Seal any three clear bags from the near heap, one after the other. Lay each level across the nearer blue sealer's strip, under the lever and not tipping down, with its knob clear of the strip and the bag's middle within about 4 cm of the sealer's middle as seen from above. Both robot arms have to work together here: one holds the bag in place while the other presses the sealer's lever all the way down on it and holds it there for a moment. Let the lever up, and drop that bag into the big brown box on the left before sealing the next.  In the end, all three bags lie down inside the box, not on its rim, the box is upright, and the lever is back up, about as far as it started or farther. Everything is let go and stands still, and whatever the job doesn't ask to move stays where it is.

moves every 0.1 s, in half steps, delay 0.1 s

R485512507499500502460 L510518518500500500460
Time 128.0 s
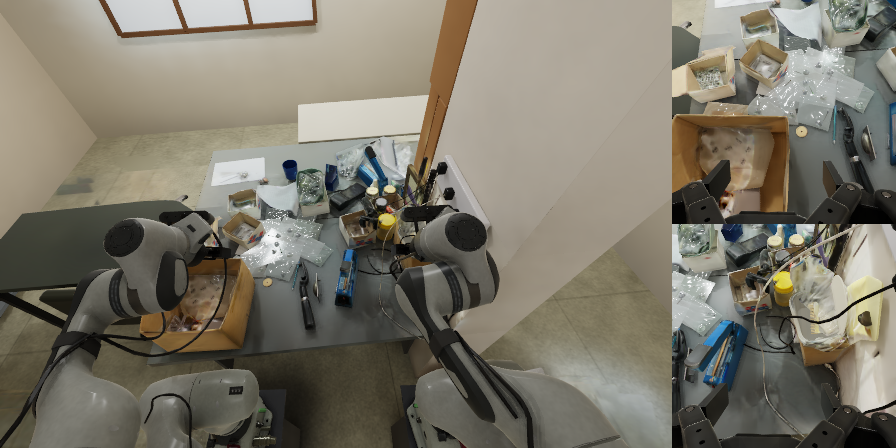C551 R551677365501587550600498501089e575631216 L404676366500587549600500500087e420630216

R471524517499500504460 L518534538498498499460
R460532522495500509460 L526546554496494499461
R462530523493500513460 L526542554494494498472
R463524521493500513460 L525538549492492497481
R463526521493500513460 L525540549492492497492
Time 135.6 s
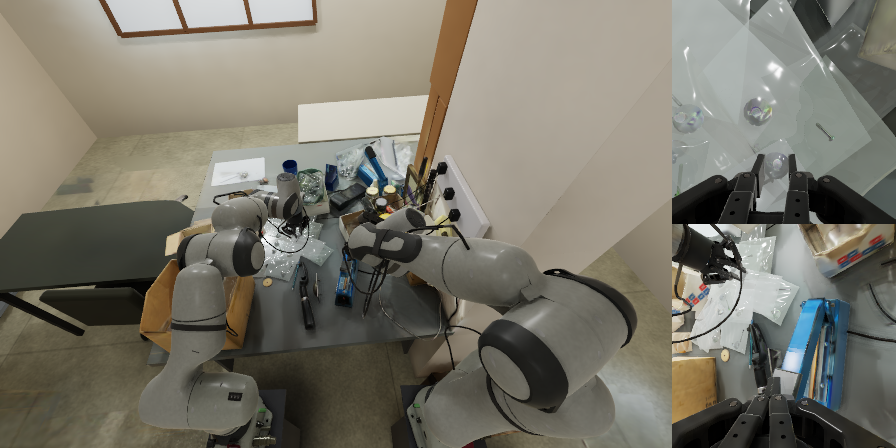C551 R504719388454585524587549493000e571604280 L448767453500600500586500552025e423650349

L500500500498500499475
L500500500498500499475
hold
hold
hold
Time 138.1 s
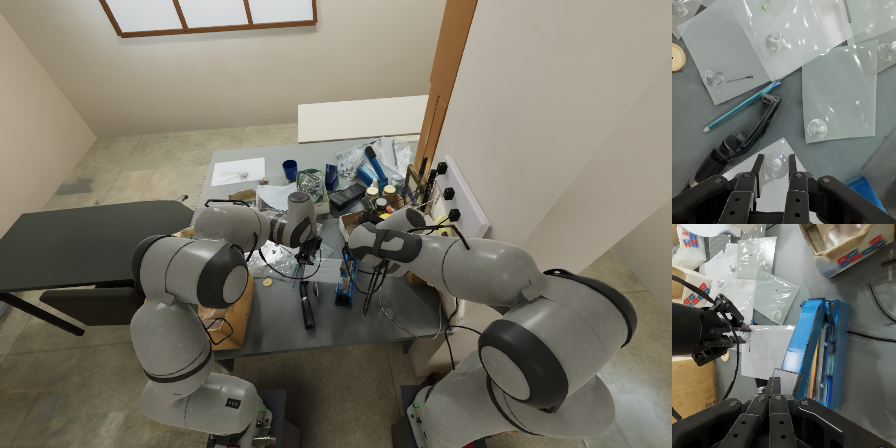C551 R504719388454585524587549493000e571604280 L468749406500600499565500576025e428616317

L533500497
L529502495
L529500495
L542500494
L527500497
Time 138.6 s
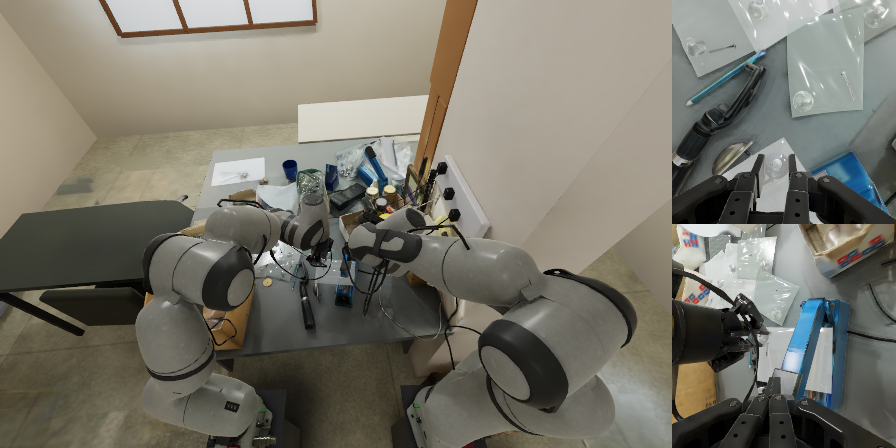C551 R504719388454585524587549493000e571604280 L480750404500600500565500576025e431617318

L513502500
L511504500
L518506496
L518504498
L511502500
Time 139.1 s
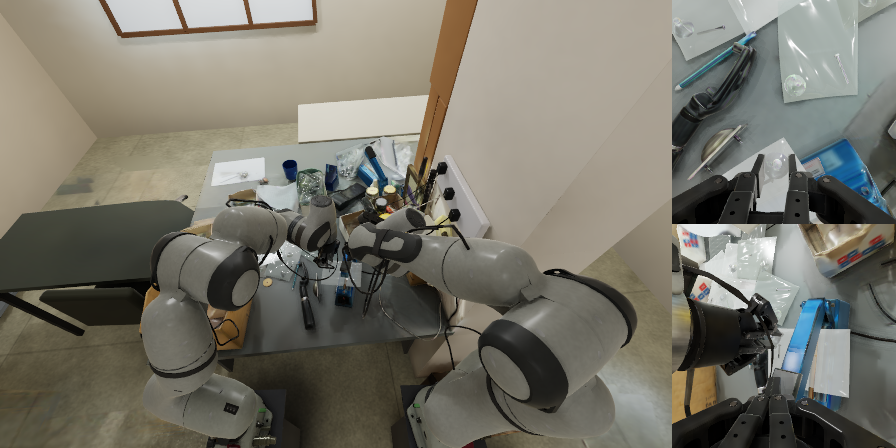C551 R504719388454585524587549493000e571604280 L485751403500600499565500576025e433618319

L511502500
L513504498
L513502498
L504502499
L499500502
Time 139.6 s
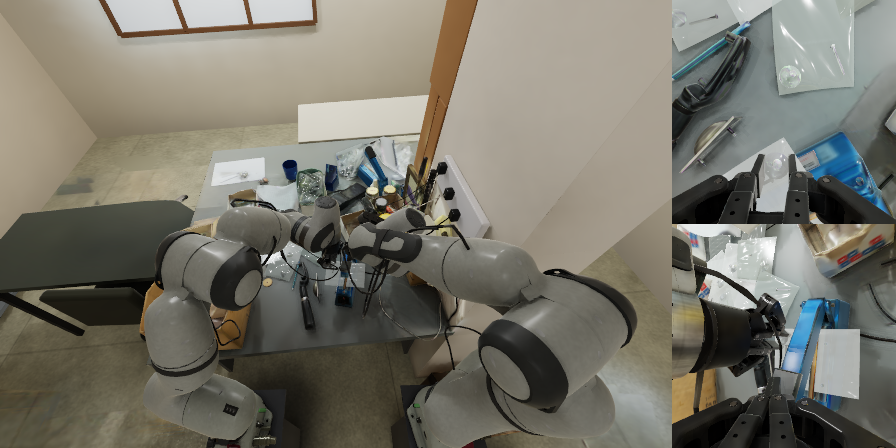C551 R504719388454585524587549493000e571604280 L488751402500600500565500576025e434619320

hold
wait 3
R495518485
R488536473500498500500
R489556464
R493556472
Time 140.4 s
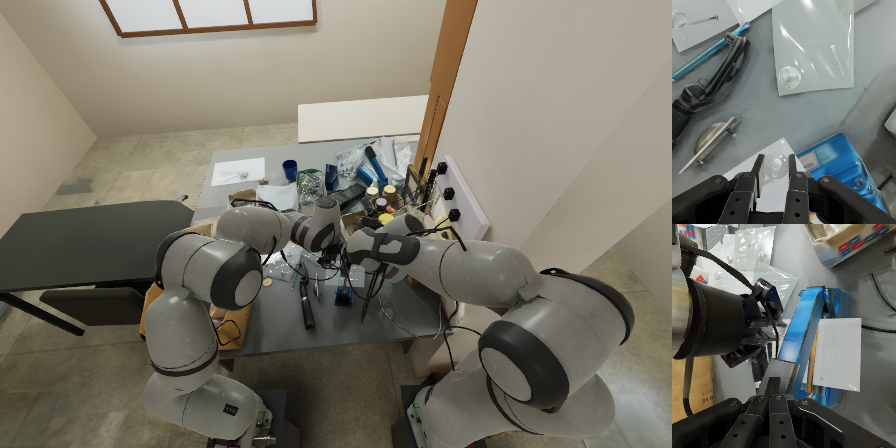C551 R503724383453585523587549494000e570604280 L488751402500600500564500576025e434619320

R497538484
R497530490
R496532492
R498538489
R498532493
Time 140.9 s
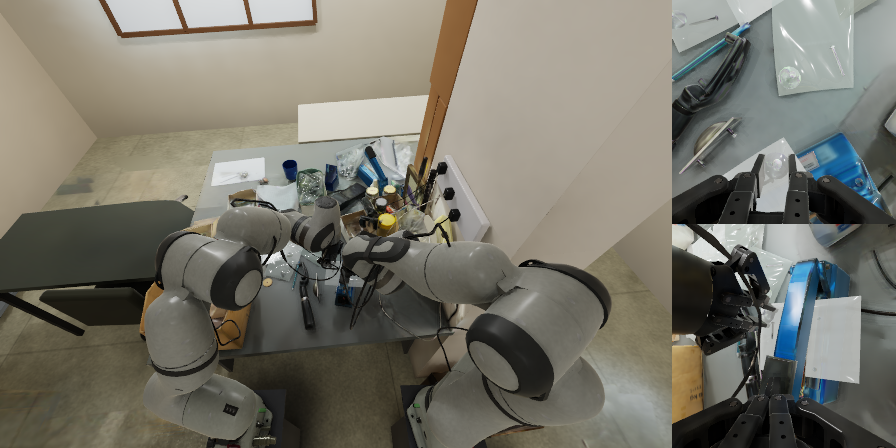C551 R502733379453585523587549494000e567604284 L488751403500600500564500576024e434619320

R499516497
R501516498
R501518498
R501522498
R500522500
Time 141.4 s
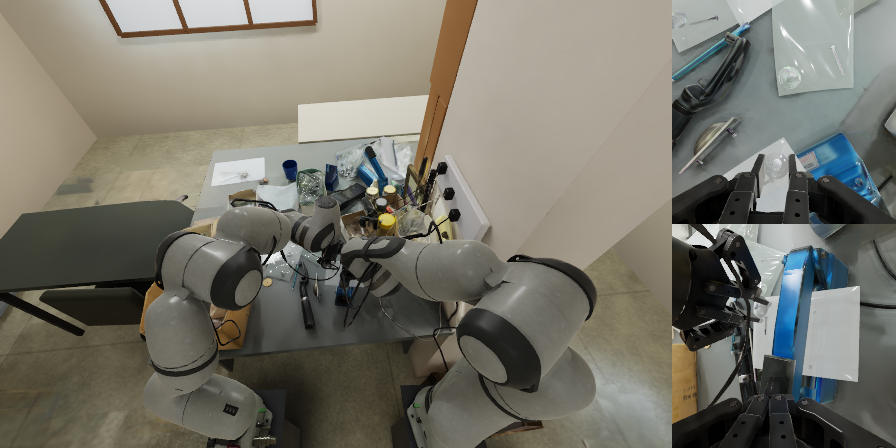C551 R502737377453585523587549494000e564605287 L488751403500600500564500576024e434619320

R500518500
R501518498
R503516499
R503514499
R503516497
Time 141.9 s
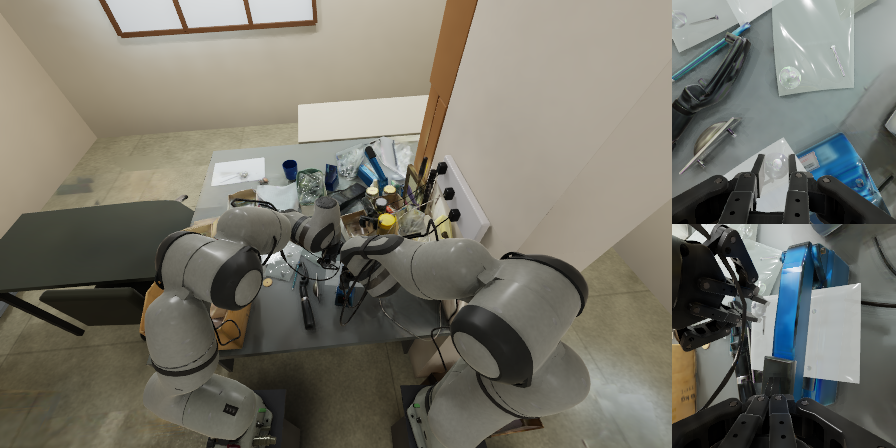C551 R501739377452585524586550494000e563605288 L488752402500600500564500576025e434619320

R503516497
R503514497
R503514497
R503514497
R503514497
R503514497
R503514497
R503514497
R503514497
R503514497
R503514497
R503514497
R503514497
R503514497
R503514497
R503514497
R503514497
R503514497
R505490504
R506464508
R508440520
R509436522 L499504496
R507452522 L499504497
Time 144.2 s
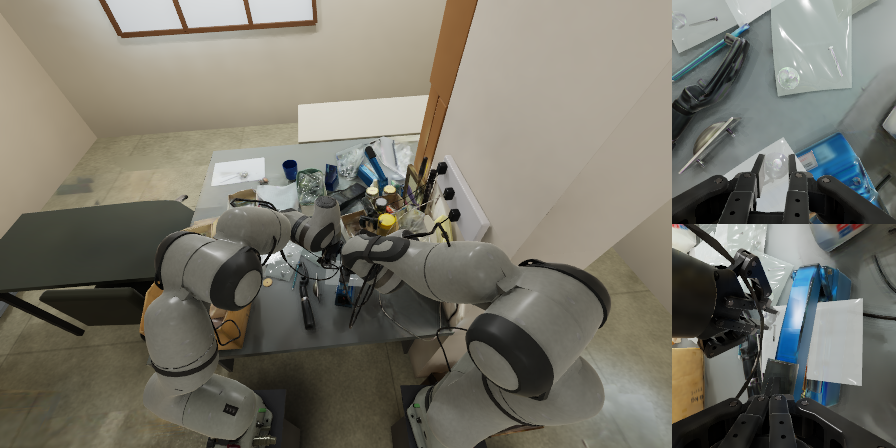C551 R502730381453585524587550494000e567604284 L488751403500600500564500576024e434619319

R505454529 L475496498
R506450538 L452490498
R505466529 L456488497
R501490509 L455492495
R498506495 L450498493
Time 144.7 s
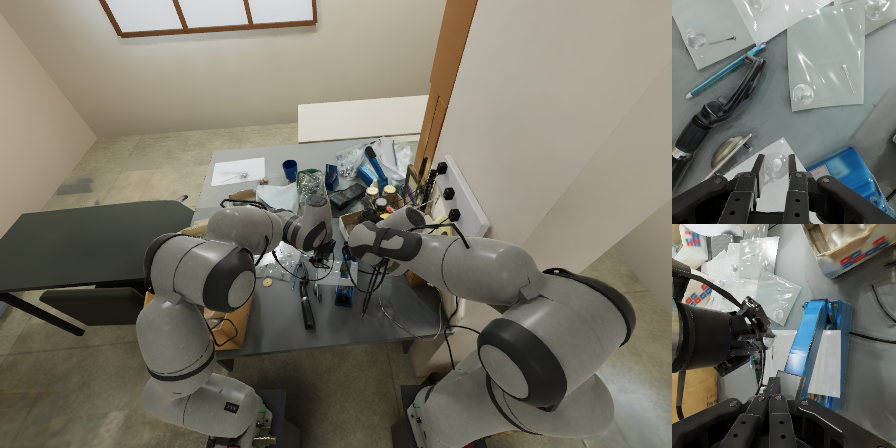C551 R504719388453585523587549494000e570604280 L480749402500600500564500577024e431617317

L427492496
L427484496
L443472488
L448464486
L452450485498506499490
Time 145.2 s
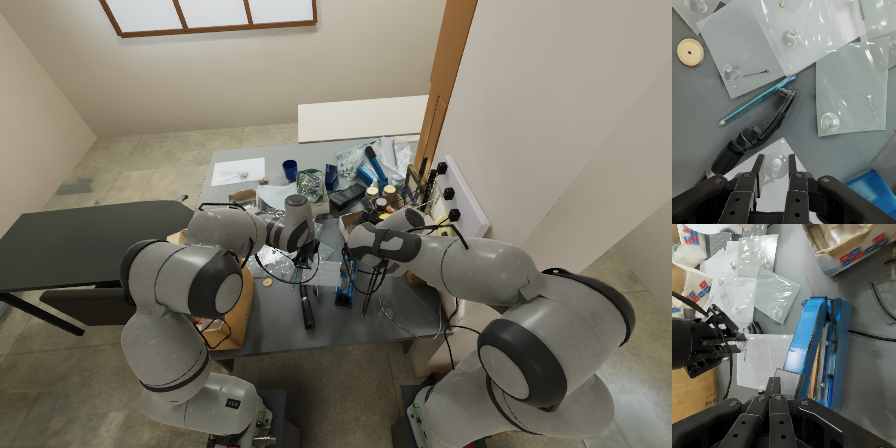C551 R504719387453585523587549494000e570604280 L464746401500600500564500577024e426613311

L459444484498514499490
L464444483500522500490
L462446482500528500490
L459446484498530499490
L460444486498530499490
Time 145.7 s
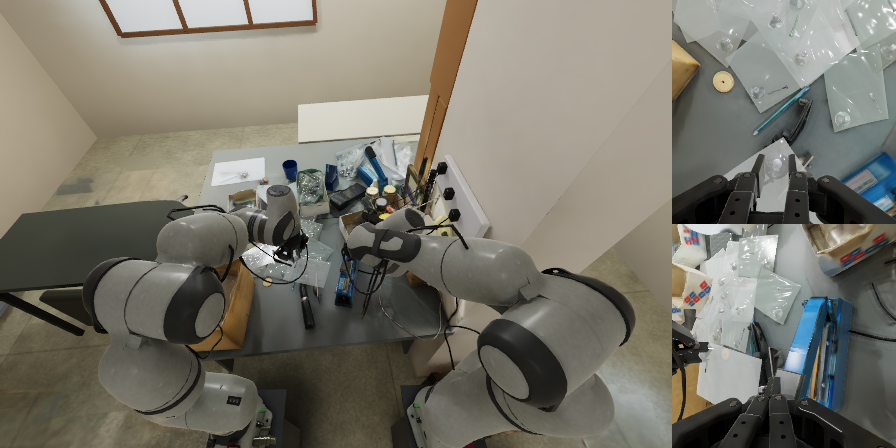C551 R504719387454585524587549494000e570604280 L453731397500600500577501563024e423607298

L463444485500530500490
L464446483500530500490
L458448481501530498490
L455450482499530497490
L450458480498530499490
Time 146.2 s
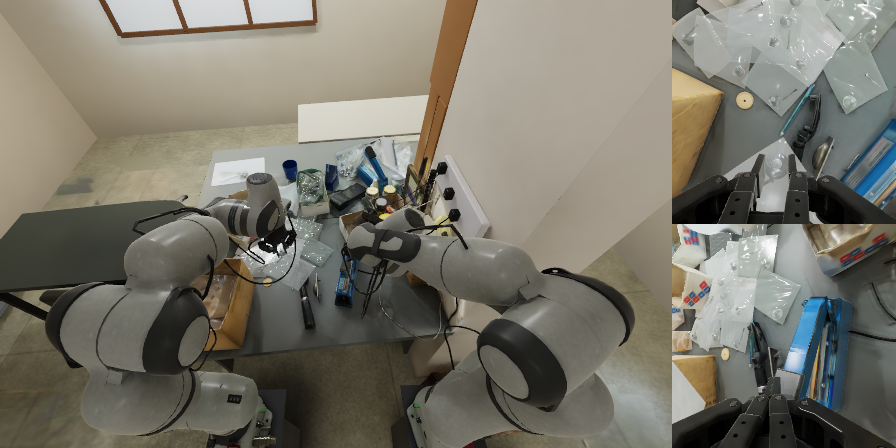C551 R504719387454585524587549494000e570604280 L442716394500600500592500539024e420605286

L448464480500530500490
L442476478500530500490
L435484475500530500490
L435494475500530500490
L434498477500530500490
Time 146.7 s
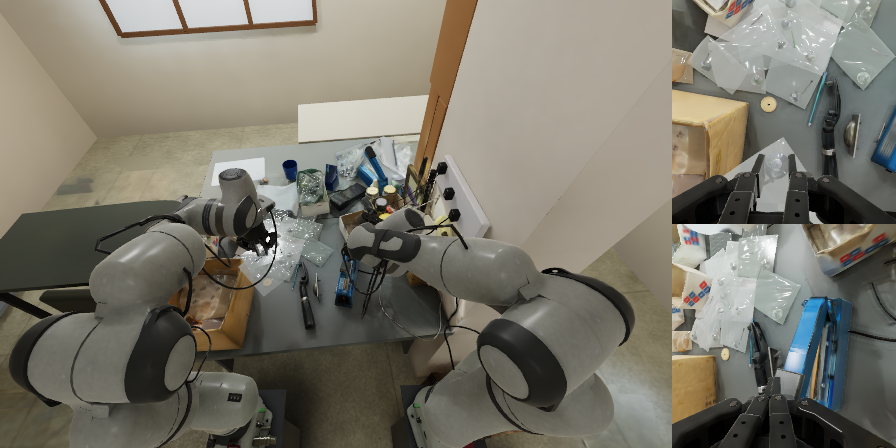C551 R504719387454585524587549494000e570604280 L427709389500600500599500511024e418604276

L435500475500530500490
L434500477500530500490
L435500475500532500490
L435500475500530500490
L436500478500530500490
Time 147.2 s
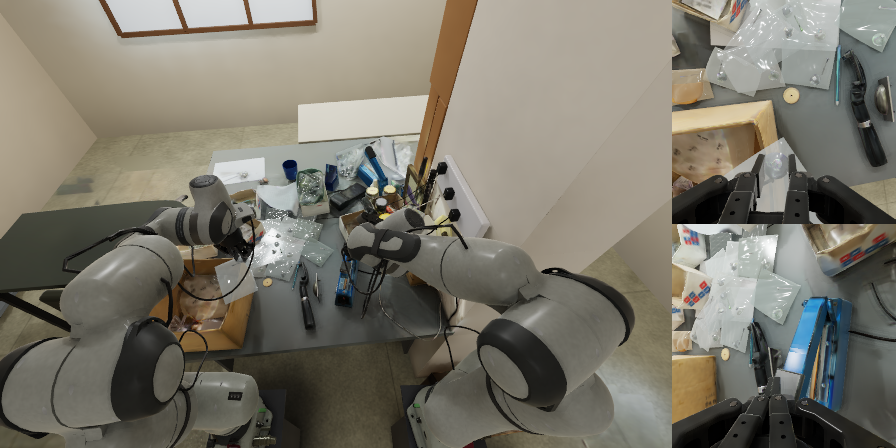C551 R504719387454585524587549494000e570604280 L410709383500600499598500482024e415604270

L434500477500530500490
L435500475500530500490
L435500475502530501490
L436500476500524500490
L436500478500518500490
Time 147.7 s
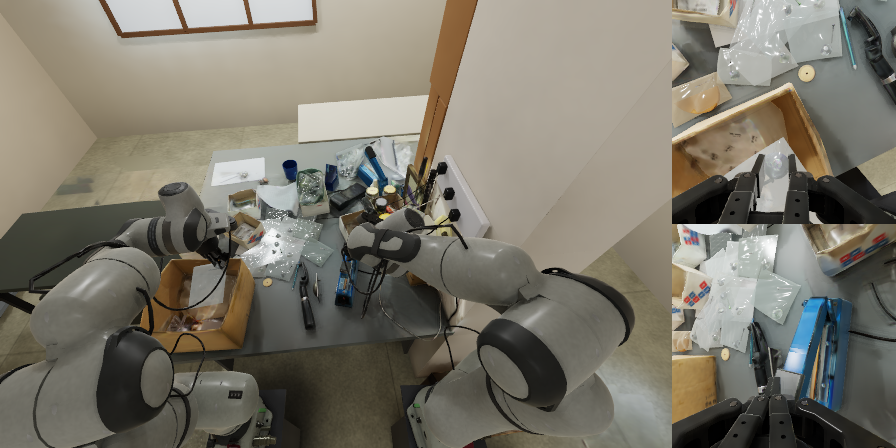C551 R504719387454585524587549494000e570604280 L393709377500600500590500456024e413605265

L436506478500510500490
L438512476
L452534481
L464552487
L482564496
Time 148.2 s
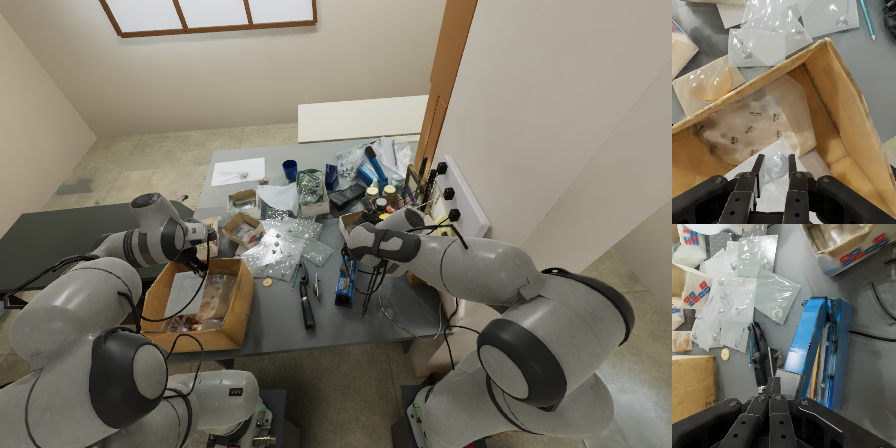C551 R504719387454585524587549494000e570604280 L378713371500600500587500451024e411605264

L491556501
L499542502
L499520502
L499518502
L499520502
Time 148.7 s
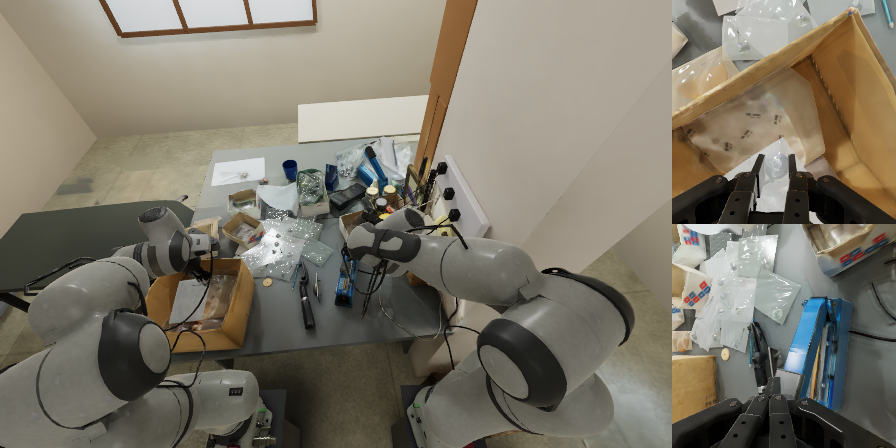C551 R504719387454585524587549494000e570604280 L376724371500600500587500450024e410604269

L500526500
L500520500
L500514500
L499514502
L501518503
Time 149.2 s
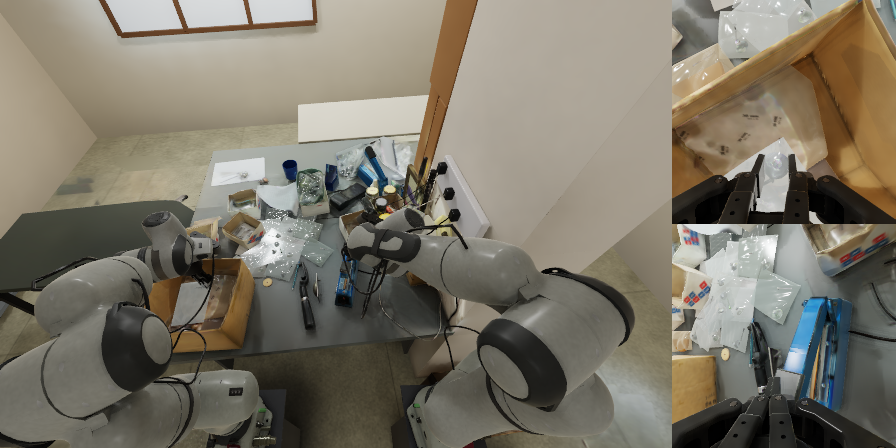C551 R504719387454585524587549494000e570604280 L376729371500600500587500450024e410604272

L501514503
L500506500500500500521
L500500500500500500521
L500498500500500500521
L500496500500500500513
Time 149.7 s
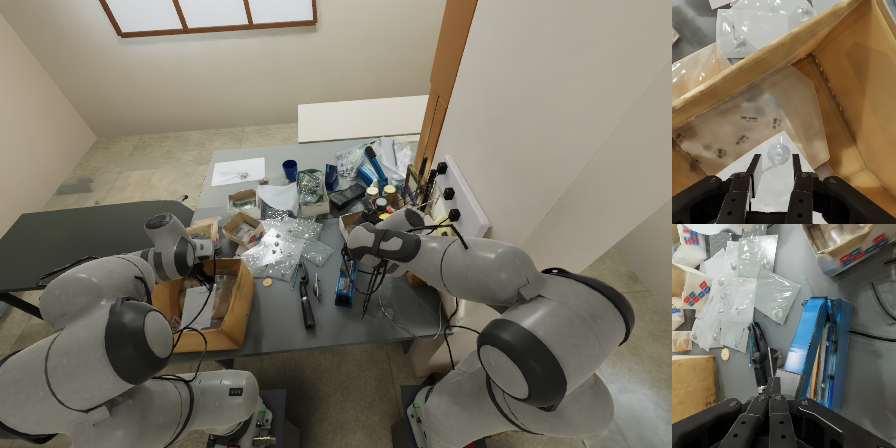C551 R504719387454585524587549494000e570604280 L376731371500600500587500450037e410604273

hold
hold
hold
hold
L506474508
L511448517
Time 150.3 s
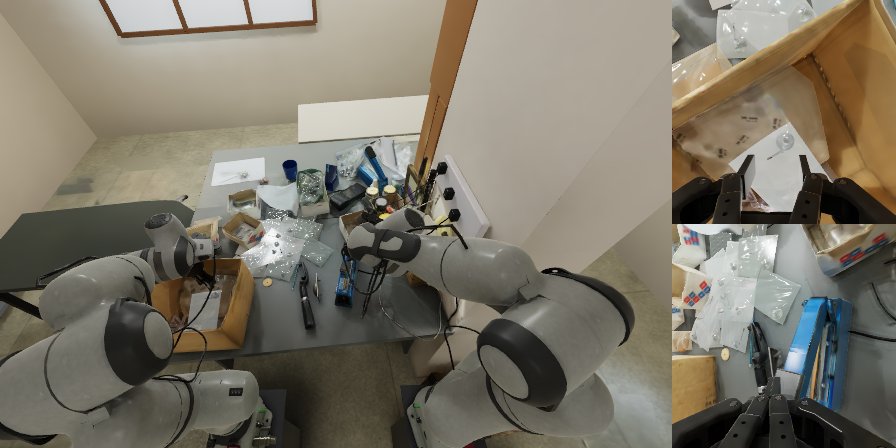C551 R504719387454585524587549494000e570604280 L376730371500600500587500450045e410604273

L518432521
L519436519
L525450530500502500500
L531454538500504500500
L539472547
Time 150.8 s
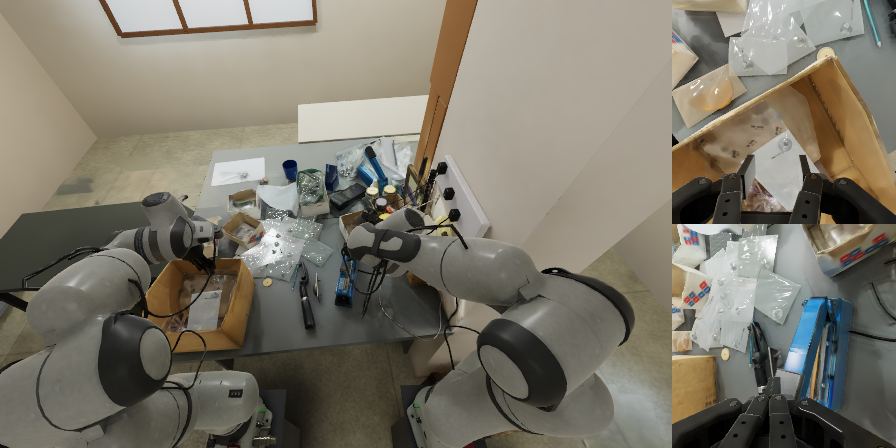C551 R504719387454585524587549494000e570604280 L381714378499600500586501449045e411604270

L538488554498504499500
L542500557
L543500558499504497500
L540504554
L538510556500504500500
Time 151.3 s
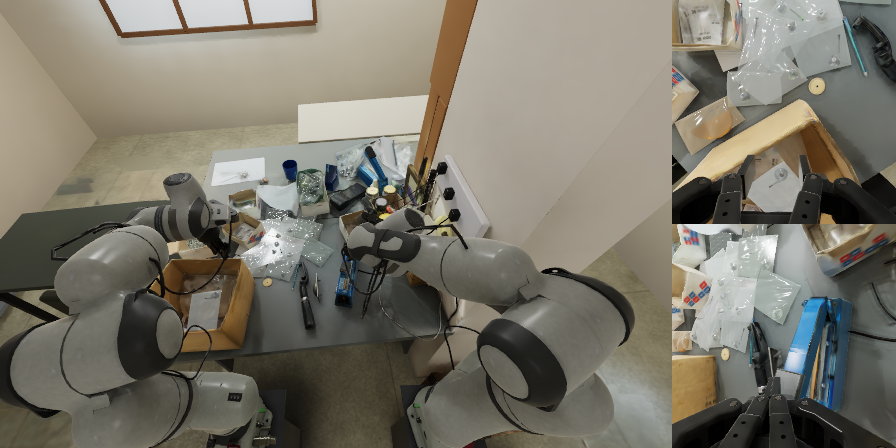C551 R504719387454585524587549494000e570604280 L392711392500600500584500446045e412604280

L540522554
L540528554500504500500
L532540547
L529546544501504498500
L529554540
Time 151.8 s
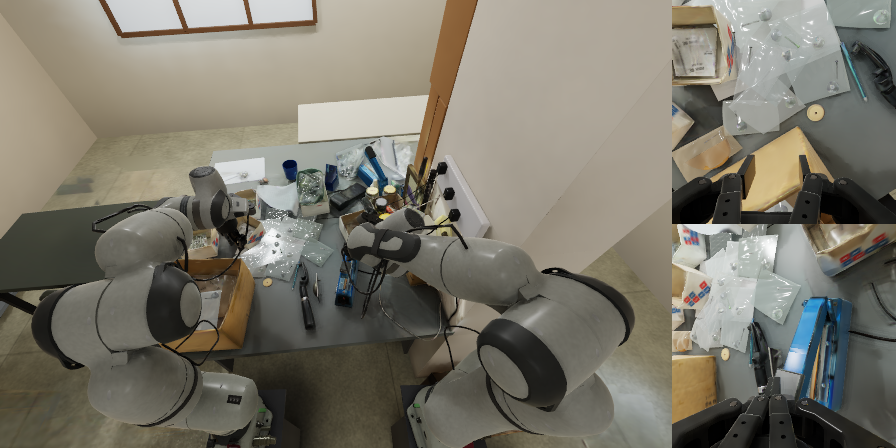C551 R504719387454585524587549494000e570604280 L402718404499600499582500443045e414606294

L529554538500504500500
L525556538500504500500
L527554539500504500500
L525556536501504498500
L527556537
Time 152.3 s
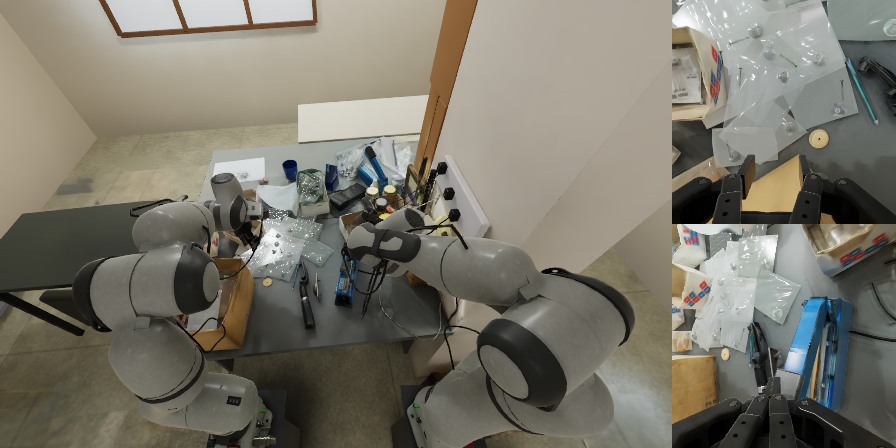C551 R504719387454585524587549494000e570604280 L409733413499600499580500440045e417611308

L527556537501504498500
L527556537500506500500
L527556537
L527554539500504500500
L515532524
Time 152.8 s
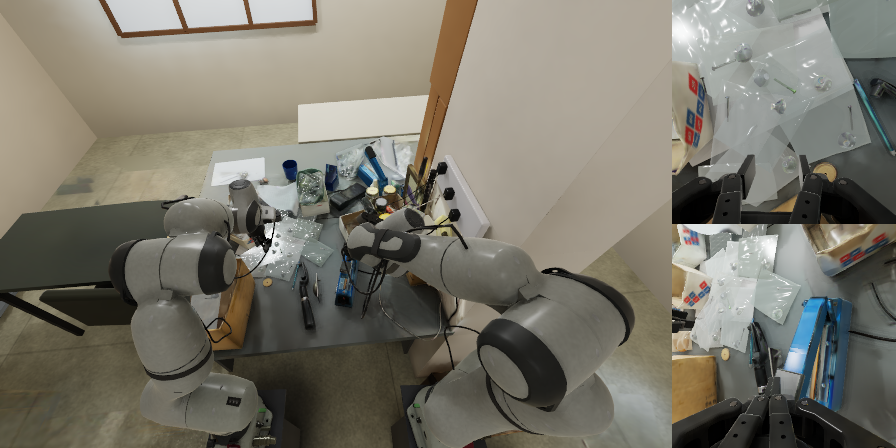C551 R504719387454585524587549494000e570604280 L416747422499600499578500437045e420618321

L514528520
L512528519
L517540523501502498500
L511528517
L507516511
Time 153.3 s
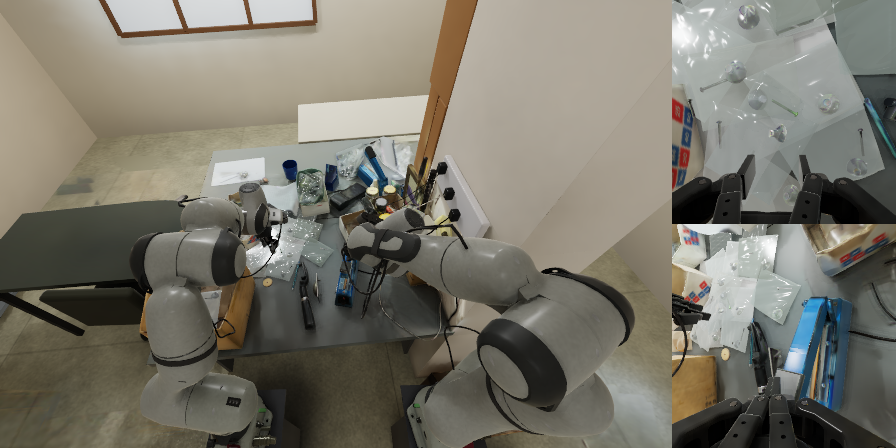C551 R504719387454585524587549494000e570604280 L420756427499600499577500436045e421624328

L506512508
L507522509
L509522512
L507516511
L506512506
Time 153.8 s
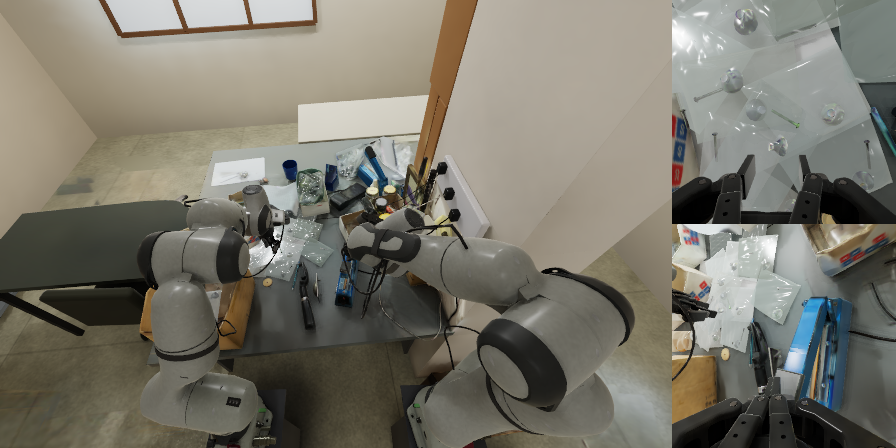C551 R504719387454585524587549494000e570604280 L421759429499600499577500436045e422626331

L506514506
L506516508
L506512506
L503506503
hold
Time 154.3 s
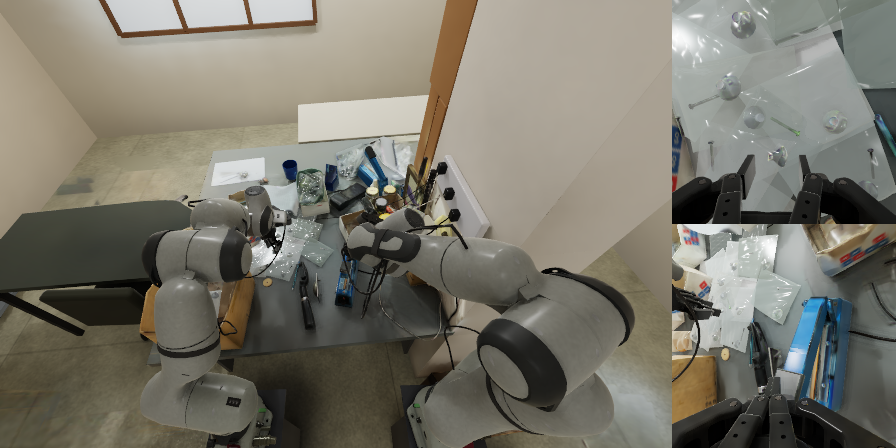C551 R504719387454585524587549494000e570604280 L422762431499600499577500436045e422628333

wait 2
L500508500
L499512497
L501514498
L501514498
L500514500
L500514500
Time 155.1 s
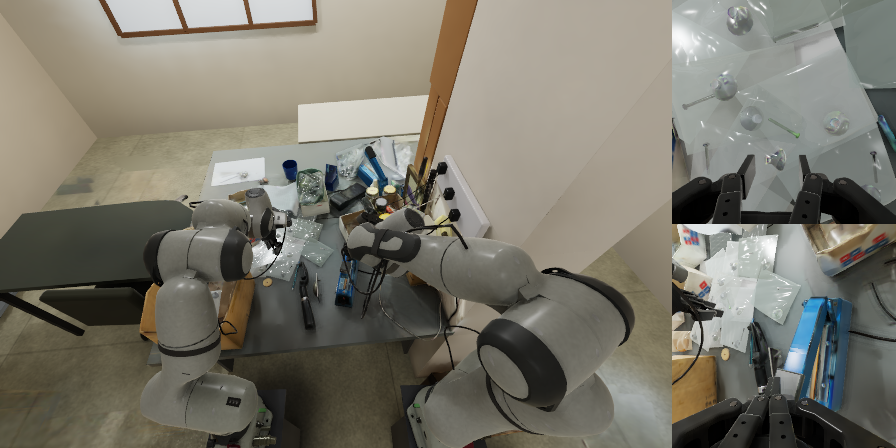C551 R504719387454585524587549494000e570604280 L422764430500600499577500436045e422629334

L502514501
L502514501
L499512502
L499510502
L501508503
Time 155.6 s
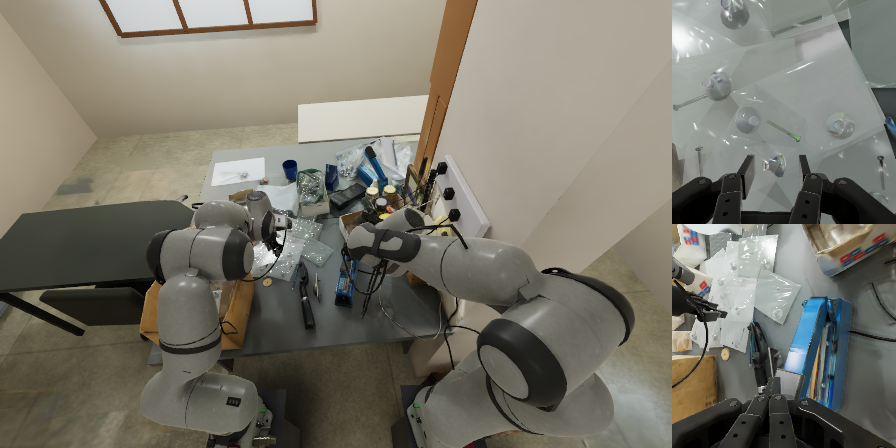C551 R504719387454585524587549494000e570604280 L422767430500600499577500436045e422630335

L502510501
L501512503
L499510502
L500500500
hold
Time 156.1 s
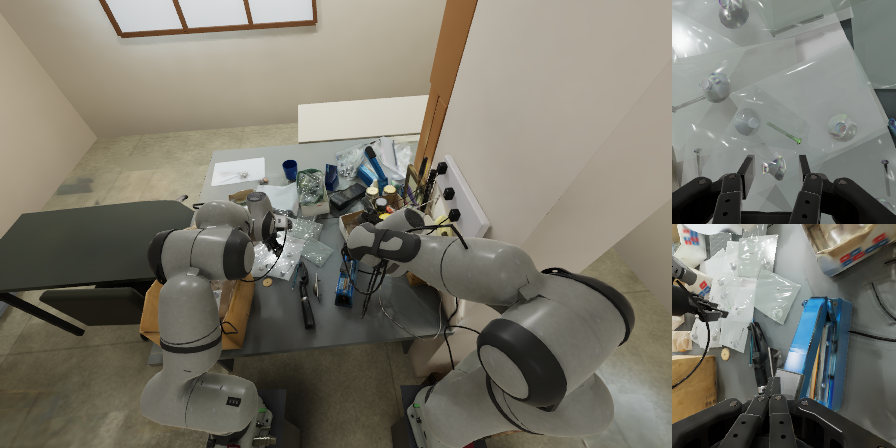C551 R504719387454585524587549494000e570604280 L422768430500600500577500436045e422631336

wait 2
L500498500500500500460
L500496500500500500460
L501496498500500500460
L501500498500500500468
L501500498500500500474
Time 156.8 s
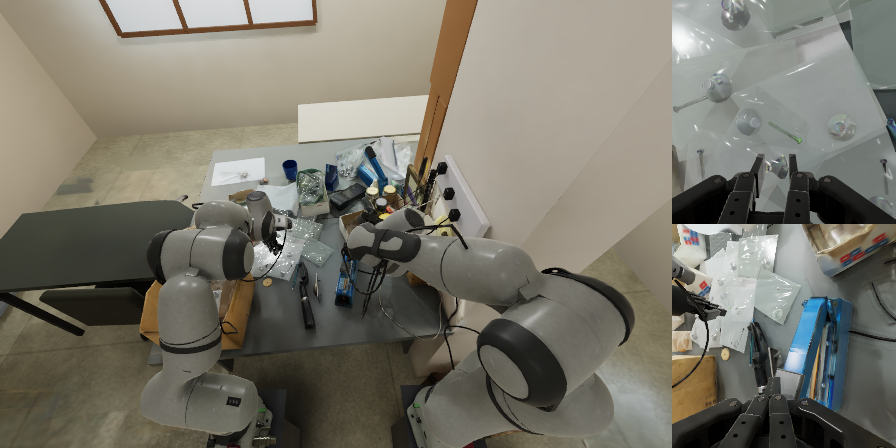C551 R504719387454585524587549494000e570604280 L422768430500600500577500436026e422631336

L500500500500500500474
L500500500500500500474
hold
L501472498
L503446499
L514430496500488500490
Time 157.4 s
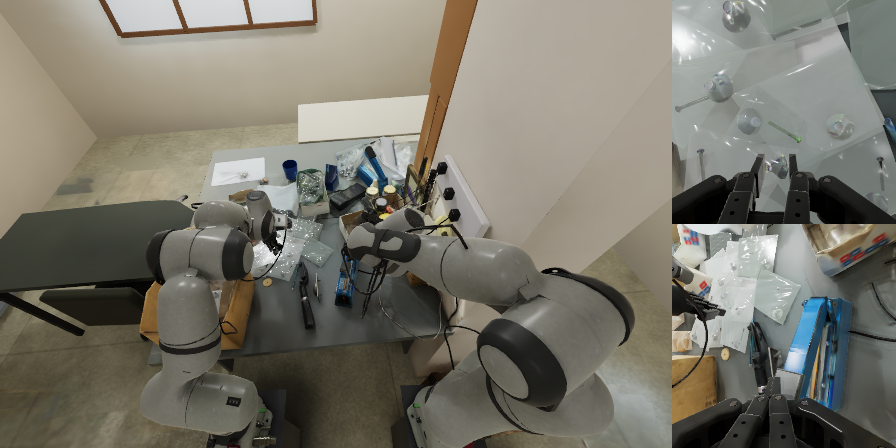C551 R504719387454585524587549494000e570604280 L422765430500600500577500436026e423629335

L524438493499476502490
L534466493499468502490
L536480494499464502490
L535492495499462502490
L537494496499462502490
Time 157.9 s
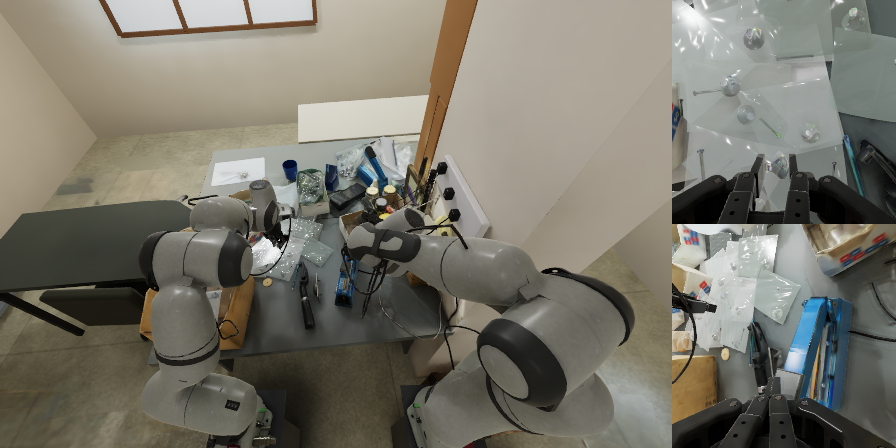C551 R504719387454585524587549494000e570604280 L430753429500600500591500459026e425624329

L540494495500462500490
L540492495500462500490
L537492492500462500490
L539492490499462502490
L538492488499462502490
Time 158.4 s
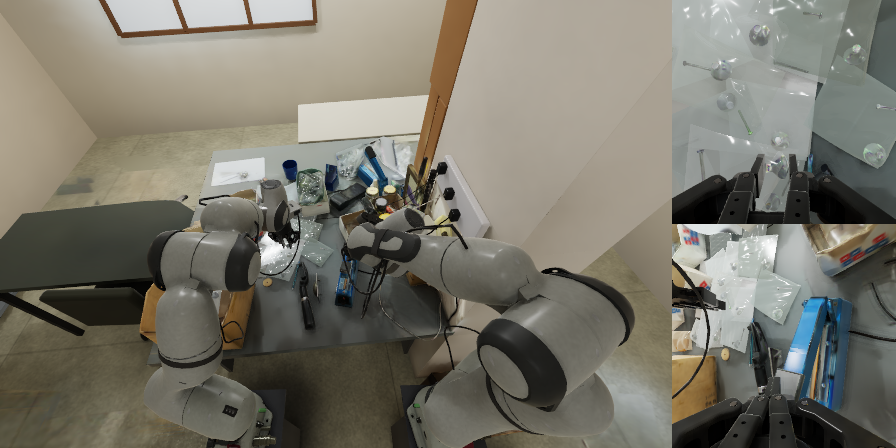C551 R504719387454585524587549494000e570604280 L441752427500600499600500494026e430623327

L538494488499462502490
L537492485500462500490
L536494483500462500490
L534492480500462500490
L534492480502462501490
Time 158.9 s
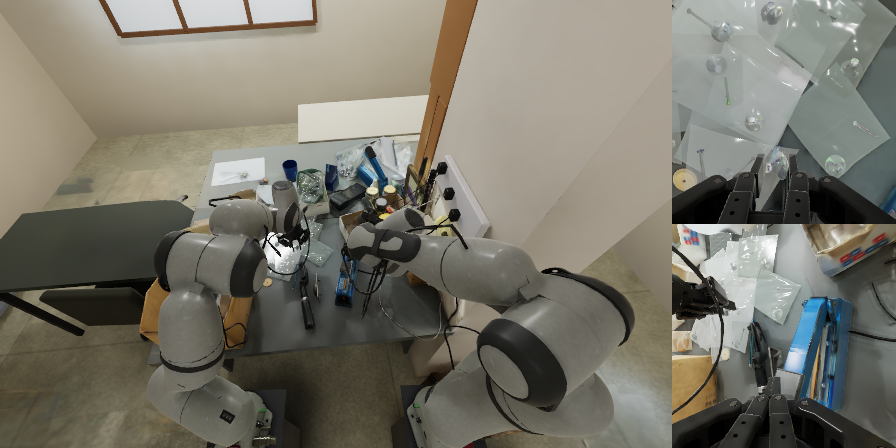C551 R504719387454585524587549494000e570604280 L452751423500600499595500530026e434622324

L533492478501462503490
L534494476499464502490
L532494475500464500490
L529494476500462500490
L530492475502462501490
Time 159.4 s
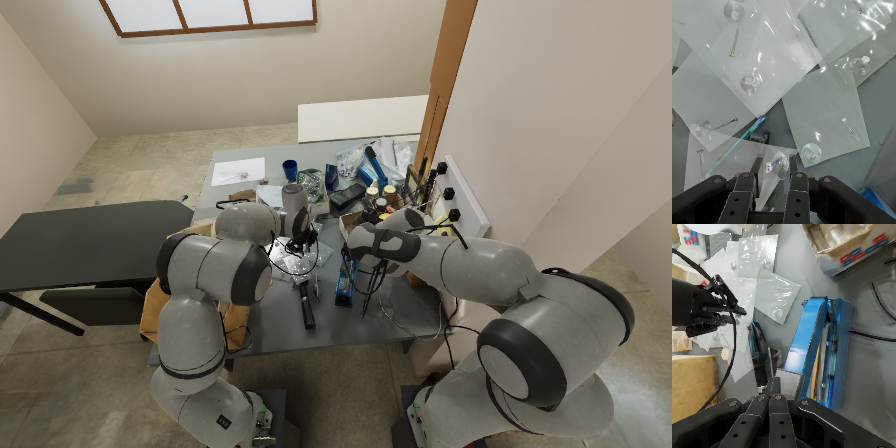C551 R504719387454585524587549494000e570604280 L461750417500600499578501562026e437620320

L532494475502462501490
L533496478502462501490
L533496480500462500490
L538496483500462500490
L538496483500462500490
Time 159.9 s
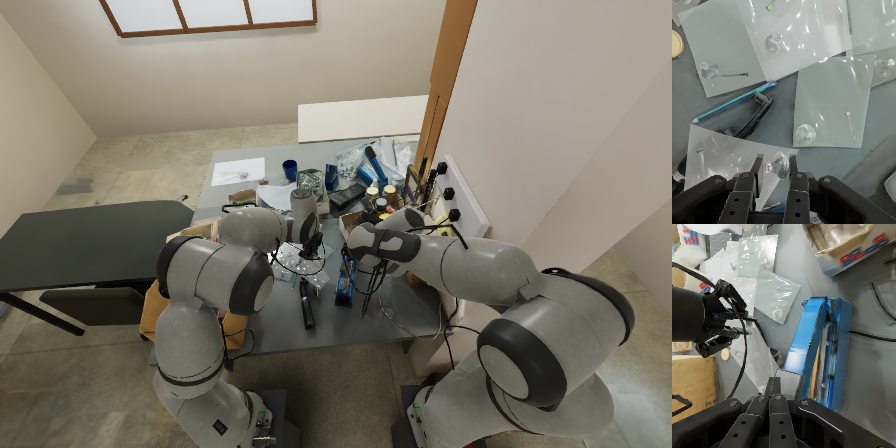C551 R504719387454585524587549494000e570604280 L470749410501600499551500586026e440618316

L539498486501462503490
L537498490501462503490
L542500494502464501490
L539502497500468500490
L530502500500478500490
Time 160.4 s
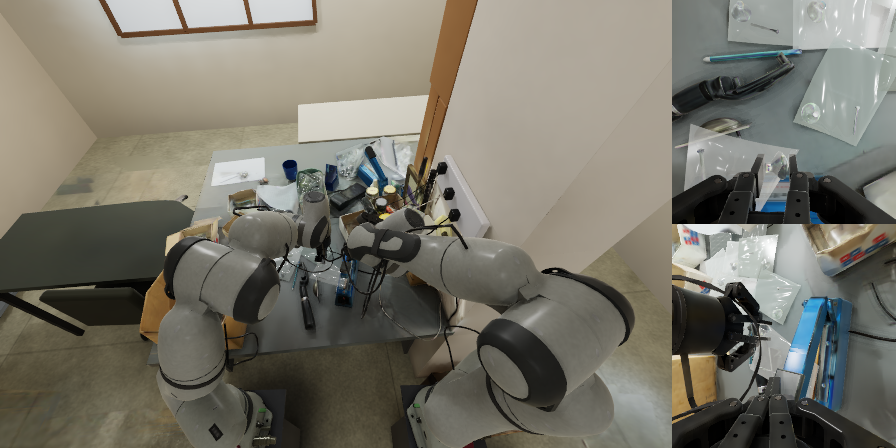C551 R504719387454585524587549494000e570604280 L481749406501600500518500598026e443618314

L523502502499490502490
L518504502
L519506500500498500490
L516506502
L515502501502496501490
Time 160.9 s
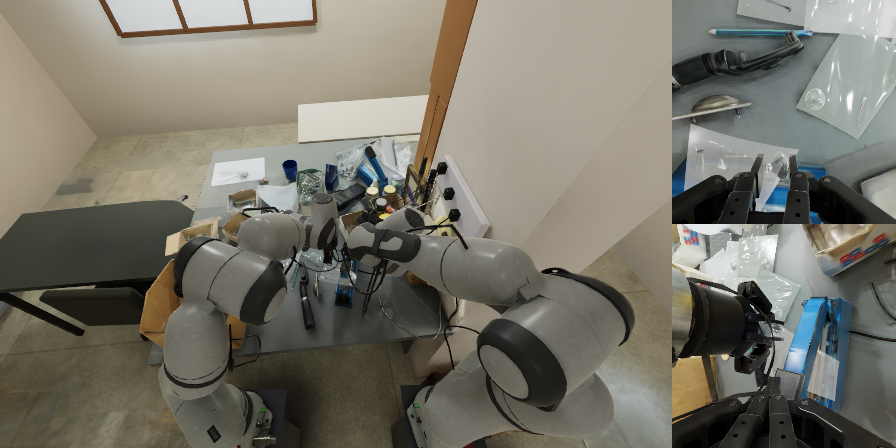C551 R504719387454585524587549494000e570604280 L487750405500600499511501599026e446620314

L514504503
L516504502
L511504504
L505502504
L503500503
